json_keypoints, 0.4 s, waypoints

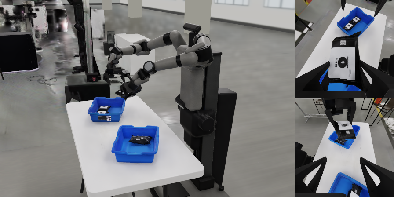R 482 -41 310, -9 77 -63, 100 8 -4, 89. L 464 107 278, 23 -62 -74, -93 -37 2, 64. Camera 912 1701 854, -32 -88 -34, -94 34 0
{"right": {"points": [492.2, -134.0, 385.8, 427.7, -45.6, 312.4, 536.0, -37.0, 308.2]}, "left": {"points": [435.6, 182.2, 367.3, 424.6, 91.8, 278.6, 502.8, 122.8, 277.2]}}

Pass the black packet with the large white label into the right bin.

{"right": {"points": [493.4, -103.7, 400.5, 425.3, -13.3, 332.5, 534.3, 1.2, 331.7]}, "left": {"points": [445.7, 153.7, 385.7, 430.1, 63.9, 298.5, 505.4, 85.1, 298.2]}}
